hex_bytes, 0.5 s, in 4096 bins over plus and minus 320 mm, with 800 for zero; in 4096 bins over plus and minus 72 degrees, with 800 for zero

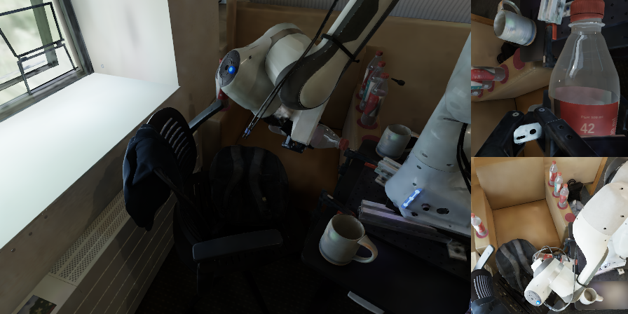R 221 427 590, 68 66 32, -41 70 -59, 63. Camera 588, 1 65 76, 100 -1 0

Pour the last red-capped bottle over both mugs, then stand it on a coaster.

69E474BED80DB135B1BF8
